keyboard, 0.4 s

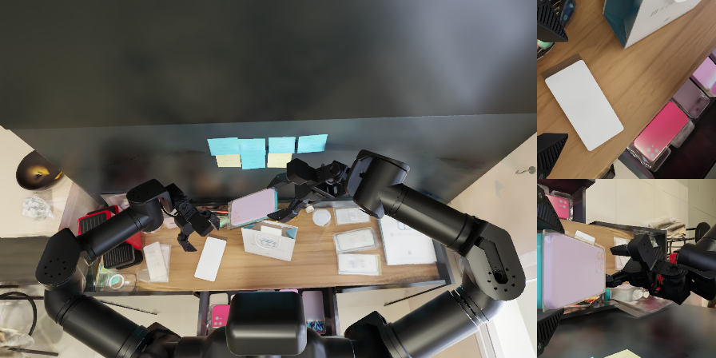R -10 854 360, -70 71 -1, -1 0 100, 81. L -240 1110 327, 21 96 -16, -71 4 -71, 97. Camera 1255, -2 89 46, 100 2 0

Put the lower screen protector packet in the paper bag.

R> x10 L> a4 f33 s6 i4 e16 j3
